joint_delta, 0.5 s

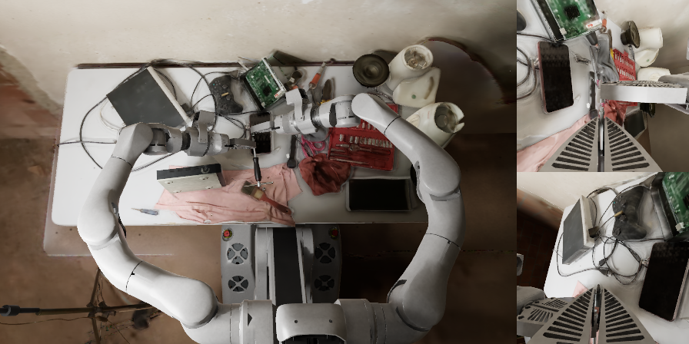R joints 18 -31 -106 -69 144 -47 1, 570 108 164, 8 76 -64, 23 -64 -73, 8. L joints -8 66 93 -82 -126 60 -15, 519 121 155, 14 -80 -59, -9 -60 79, 5. Camera 96 97 1406, 26 0 -97, 0 -100 0

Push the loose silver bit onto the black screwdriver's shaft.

R499494502488504506495492 L500500500500500500500495
